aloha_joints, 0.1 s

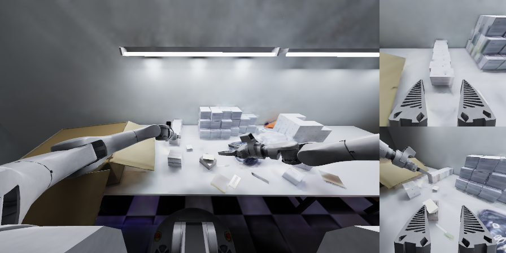R joints 46 -74 -162 -107 77 14 5, 440 -214 151, 64 54 -54, 64 -76 0, 108. L joints 13 38 72 -79 -91 23 40, 637 165 109, 76 -3 -65, -3 -100 1, 118. Base. Camera -118 25 654, 86 0 -50, 0 -100 0
[0.233, 0.668, 1.262, -1.384, -1.586, 0.403, 0.703, 0.99, 0.806, -1.289, -2.831, -1.875, 1.351, 0.245, 0.093, 0.90, 0.000, 0.000, 0.000]

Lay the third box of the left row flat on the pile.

[0.229, 0.656, 1.262, -1.359, -1.581, 0.405, 0.689, 1.00, 0.806, -1.289, -2.831, -1.875, 1.351, 0.245, 0.093, 0.90, 0.000, 0.000, 0.000]
